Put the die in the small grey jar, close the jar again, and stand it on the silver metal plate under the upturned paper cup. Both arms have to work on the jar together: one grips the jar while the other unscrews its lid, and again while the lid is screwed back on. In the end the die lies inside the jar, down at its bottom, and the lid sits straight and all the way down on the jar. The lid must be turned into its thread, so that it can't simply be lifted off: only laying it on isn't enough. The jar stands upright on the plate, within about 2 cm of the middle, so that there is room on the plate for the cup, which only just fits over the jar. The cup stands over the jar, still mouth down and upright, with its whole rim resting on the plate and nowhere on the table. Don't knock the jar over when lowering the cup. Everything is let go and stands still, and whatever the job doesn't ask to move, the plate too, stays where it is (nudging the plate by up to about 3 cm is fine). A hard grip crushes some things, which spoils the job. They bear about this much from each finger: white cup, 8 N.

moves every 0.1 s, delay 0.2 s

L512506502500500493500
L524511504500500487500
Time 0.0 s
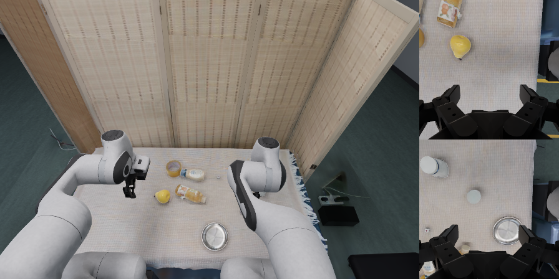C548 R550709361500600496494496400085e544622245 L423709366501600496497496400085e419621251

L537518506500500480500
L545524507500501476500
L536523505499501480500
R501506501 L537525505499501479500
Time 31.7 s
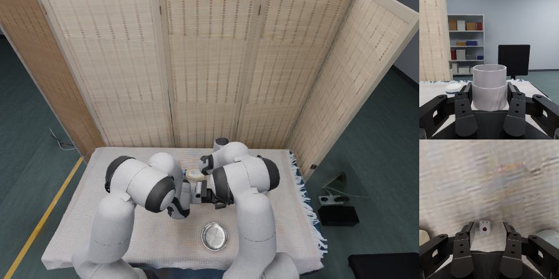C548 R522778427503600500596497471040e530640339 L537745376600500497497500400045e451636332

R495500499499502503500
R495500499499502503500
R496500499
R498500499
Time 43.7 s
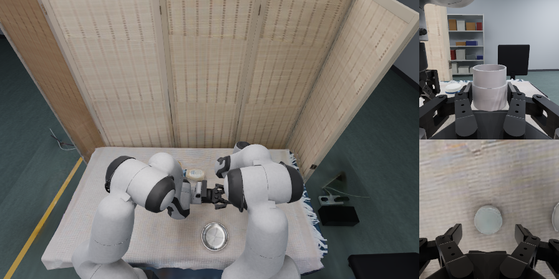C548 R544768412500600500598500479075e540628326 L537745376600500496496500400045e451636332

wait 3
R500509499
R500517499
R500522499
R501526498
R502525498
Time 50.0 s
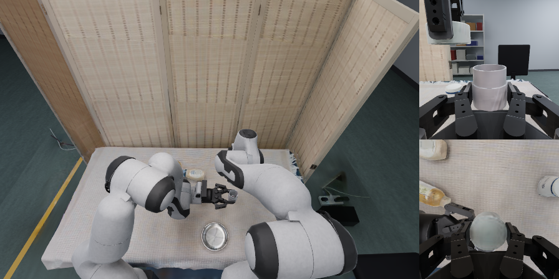C548 R536725386497600498600504506048e547614279 L537745376600500497497500400045e451636332

R503508480502496496490
R503512483502496496490
R503513486502496496490
R503512489502496496490
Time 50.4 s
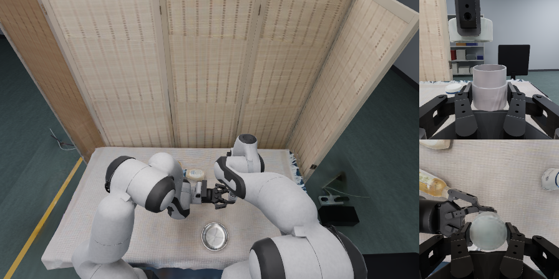C548 R535726380496600498600504508048e548614273 L537745376600500497497500400045e451636332

R503511490503497496490
R503510491503497496490
R503510491503497496490
R503507493503497496490
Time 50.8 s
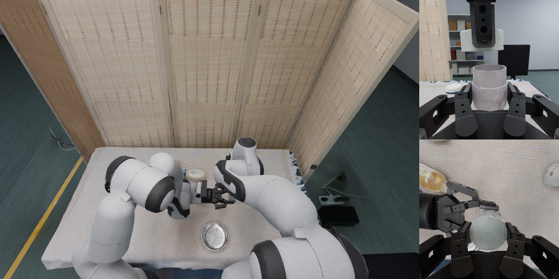C548 R534729378497600497600504509048e548614273 L537745376600500497497500400045e451636332

R504505495504497496490
R504504497504497496490
R504503497504498496490
R504503497503498497490
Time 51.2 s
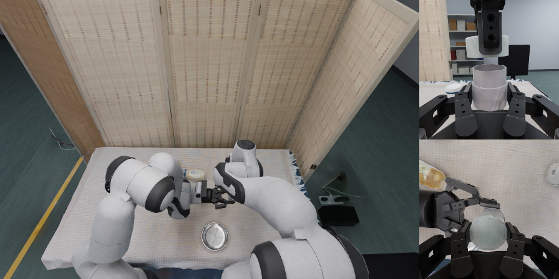C548 R534730377497600497599503510048e549614272 L537745376600500497497500400045e451636332

R504503497503498497490
R503503497503499497490
R502502498
hold
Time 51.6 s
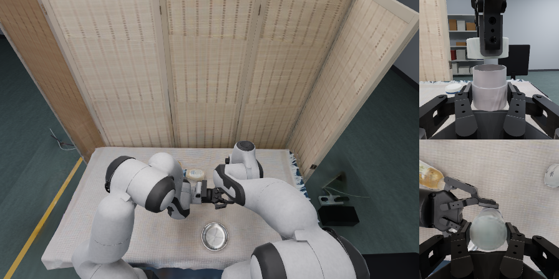C548 R535730376499600499599501513048e549614271 L537745376600500497497500400045e451636332

hold
hold
hold
hold
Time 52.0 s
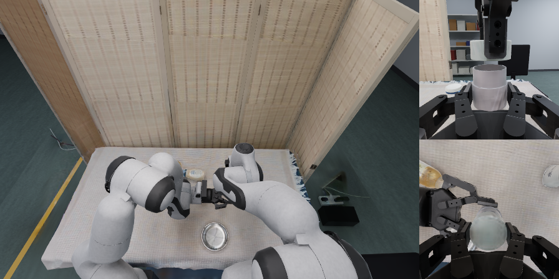C548 R535730376500600500599500512048e549614270 L537745376600500497497500400045e451636332

hold
R500503501
R500506501
R500509501
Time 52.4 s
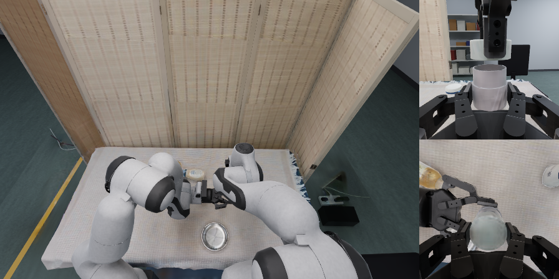C548 R535730376500600501599500512048e549614270 L537745376600500497497500400045e451636332

R501510501499504500490
R501510501499508500490
R501510502499512500490
R501510503499514500490
R501510503499515500490
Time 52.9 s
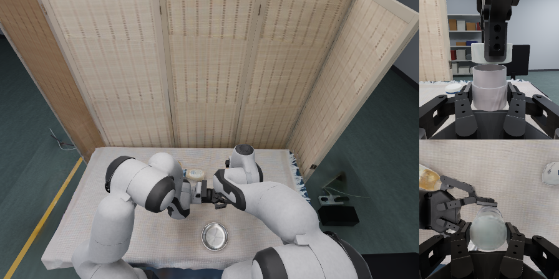C548 R535731375500600501600500505048e549614270 L537745376600500497497500400045e451636332

R501510503498516500490
R501510503498516500490
R501510503498515500490
R501509503498510500490
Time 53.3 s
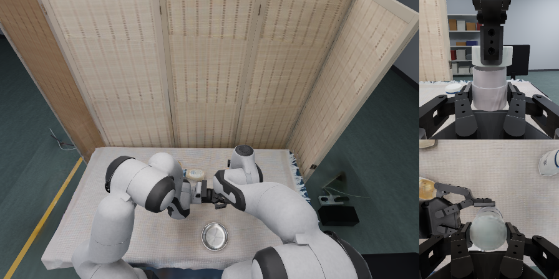C548 R535732375500600501599500490048e549614270 L537745376600500497497500400045e451636332

R501508503499506500490
R500507503499503501490
R500507503
R500507503
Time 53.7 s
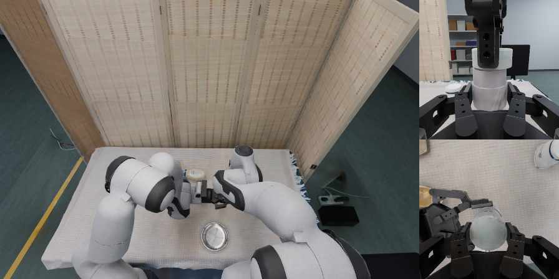C548 R535733375501600501598500482048e548614271 L537745376600500497497500400045e451636332

R500506503
R499506502
R498505501
R498504501 L500498501
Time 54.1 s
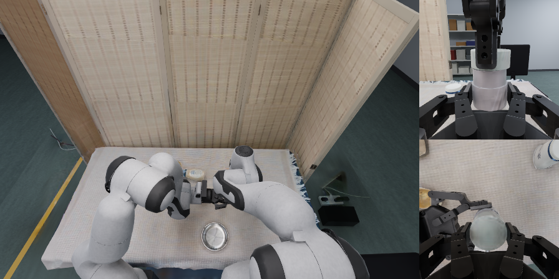C548 R536734376501600501598499481048e548614271 L537745376600500497497500400045e451636332

R499502502 L500497502
L500497502
R500497501 L500497502
R500496501 L500498502
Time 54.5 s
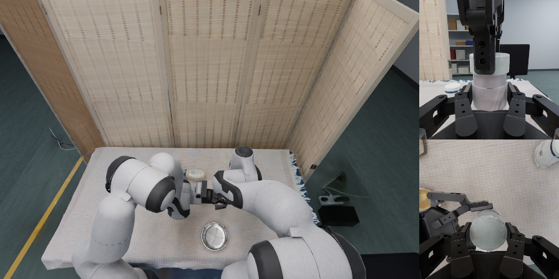C548 R536736376500600500598500480048e547614273 L538745375600501496496500400045e452636332

R499496501 L499498501
R499496500
R499497499
R499498499
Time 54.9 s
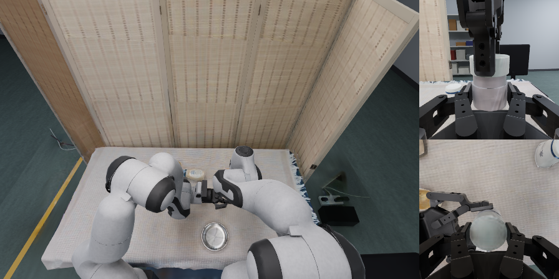C548 R536735376500600500598500481048e547614273 L538745376600500497497501400045e452636332

R499498499
R499499499
hold
R499503499
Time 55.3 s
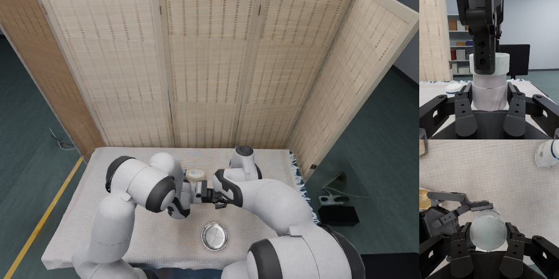C548 R536735376500600500598500481048e547614273 L538745376600500497497501400045e452636332

R499506499
R499508499
R499511499
R499514499
R499516499
R499515499
R499513499
R499510499
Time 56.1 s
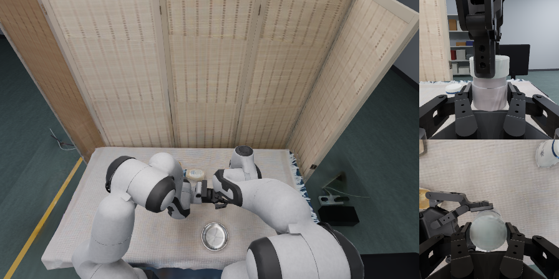C548 R536736376500600499598500481048e547614275 L538745376600500497497501400045e451636332

R499508499
R499506499
R500504499
R500502499
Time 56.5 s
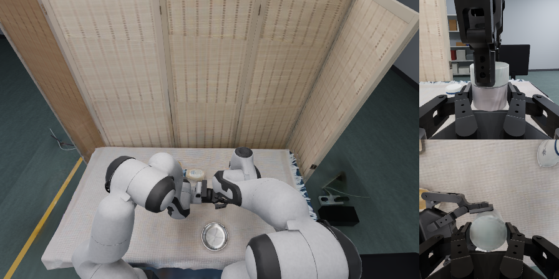C548 R535738376500600500598500481048e547614276 L537745376600500497497501400045e451636332

hold
hold
L502499500
L502499500
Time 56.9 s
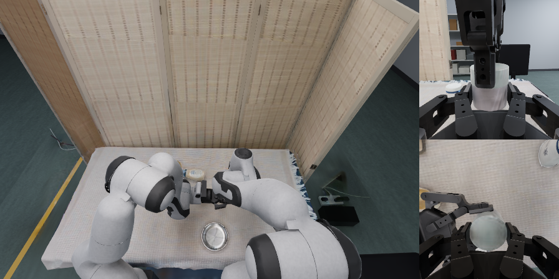C548 R535739376500600500598500481048e547614276 L537745376600501497497500400045e451636332

L502499500
L502499500
R501501500500519500490 L502499500
R501501500500538500490 L502499500
R502501499499557499490 L502499501
R502501499499567499490 L502499501
R502500499499572499490 L502499501
R502500499499573499490 L501498501
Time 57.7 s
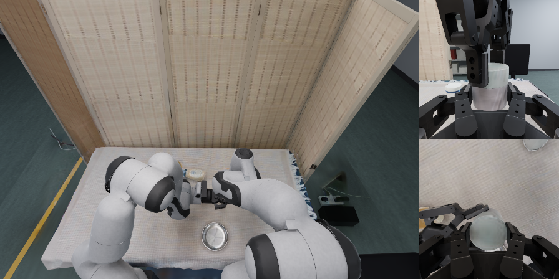C548 R535739376499600500579501439048e546614276 L537745376600501497497500400045e451636332

R501499499499574499490 L501498501
R501499499499575499490 L501498501
R501499499499553499490 L501498501
R501498499499531499490 L501498501
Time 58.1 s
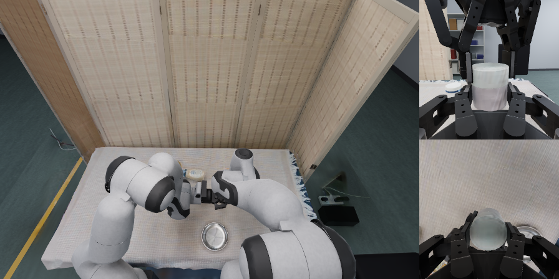C548 R535739376499600500515500401048e543614276 L537745376600501497497500400045e451636332

R501497499500513499490 L501498501
R501497499500505499490 L501498500
R501496499499502499490
R500496499499500499490
